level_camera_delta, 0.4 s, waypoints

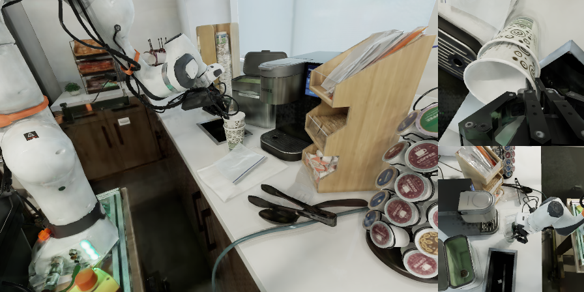R -5 327 801, 41 88 24, -85 26 47, 8. Camera 762, -5 49 87, 100 10 0

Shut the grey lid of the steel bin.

R500500499500500500519
